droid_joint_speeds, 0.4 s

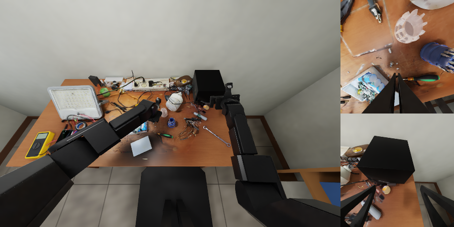R joints -6 7 -1 -87 0 1 35, 613 -268 165, 85 -9 -53, -2 -99 13, 99. L joints 29 -21 -57 76 43 20 -72, 519 124 59, 5 -6 -100, -39 -92 4, 5. Torso joints 0. Base. Camera 219 26 668, 50 0 -87, 0 -100 0

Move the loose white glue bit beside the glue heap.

[0.00, 0.00, 0.00, 0.00, 0.00, 0.00, 0.00, 0.01, 0.01, 0.04, -0.02, -0.13, -0.03, 0.01, 0.06, 0.99, 0.000, 0.000, 0.000, 0.000]
